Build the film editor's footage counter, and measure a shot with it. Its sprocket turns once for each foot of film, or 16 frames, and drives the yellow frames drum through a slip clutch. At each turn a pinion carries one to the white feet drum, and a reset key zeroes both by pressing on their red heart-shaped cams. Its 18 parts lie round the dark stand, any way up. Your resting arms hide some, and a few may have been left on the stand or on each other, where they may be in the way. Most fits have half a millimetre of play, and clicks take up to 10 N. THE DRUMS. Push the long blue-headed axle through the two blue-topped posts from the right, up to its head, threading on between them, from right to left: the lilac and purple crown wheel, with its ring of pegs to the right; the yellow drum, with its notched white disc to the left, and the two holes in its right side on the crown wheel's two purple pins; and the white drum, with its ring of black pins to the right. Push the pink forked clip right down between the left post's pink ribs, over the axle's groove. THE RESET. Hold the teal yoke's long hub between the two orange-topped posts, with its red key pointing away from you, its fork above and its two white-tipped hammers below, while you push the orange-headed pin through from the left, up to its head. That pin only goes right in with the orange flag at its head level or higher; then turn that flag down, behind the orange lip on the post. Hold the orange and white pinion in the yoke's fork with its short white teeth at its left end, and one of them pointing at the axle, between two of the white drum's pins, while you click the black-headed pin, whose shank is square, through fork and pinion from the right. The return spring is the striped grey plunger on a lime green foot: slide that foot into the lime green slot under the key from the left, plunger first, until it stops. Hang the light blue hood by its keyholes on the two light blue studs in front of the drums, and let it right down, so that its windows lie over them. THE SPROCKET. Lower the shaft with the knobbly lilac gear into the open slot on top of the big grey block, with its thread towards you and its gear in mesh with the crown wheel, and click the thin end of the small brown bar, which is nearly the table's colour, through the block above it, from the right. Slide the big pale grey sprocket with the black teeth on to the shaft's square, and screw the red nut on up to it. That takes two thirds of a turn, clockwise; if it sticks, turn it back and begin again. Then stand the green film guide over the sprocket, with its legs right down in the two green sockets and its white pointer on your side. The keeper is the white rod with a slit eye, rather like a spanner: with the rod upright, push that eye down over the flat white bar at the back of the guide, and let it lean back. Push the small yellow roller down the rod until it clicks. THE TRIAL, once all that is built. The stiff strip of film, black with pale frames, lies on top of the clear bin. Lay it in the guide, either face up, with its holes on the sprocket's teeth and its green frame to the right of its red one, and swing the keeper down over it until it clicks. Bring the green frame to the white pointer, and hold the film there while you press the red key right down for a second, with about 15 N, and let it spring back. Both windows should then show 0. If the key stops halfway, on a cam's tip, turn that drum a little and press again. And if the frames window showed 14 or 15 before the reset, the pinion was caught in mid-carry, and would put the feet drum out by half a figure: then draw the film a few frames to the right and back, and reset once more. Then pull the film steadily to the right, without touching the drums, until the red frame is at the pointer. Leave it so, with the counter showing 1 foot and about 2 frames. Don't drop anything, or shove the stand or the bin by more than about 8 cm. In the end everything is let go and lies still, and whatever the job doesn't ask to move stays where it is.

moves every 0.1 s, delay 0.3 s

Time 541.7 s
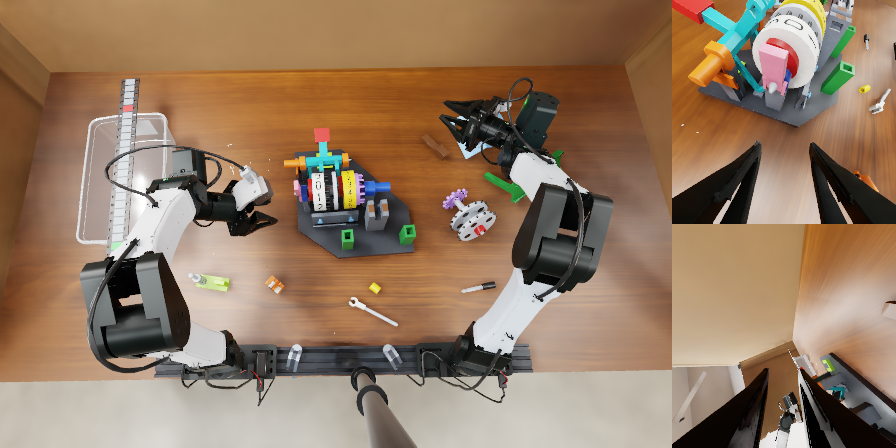C573 R566687376424526559492587451032 L464705321568571518541483410051

R529495480498508491500 L492511463493489503500
R535498475497510490500 L491513454491487503500
R529494483501508491500 L493510466494490503500
R526497481500507490500 L493511467493490503500
R525503476496507490500 L493513462492490503500
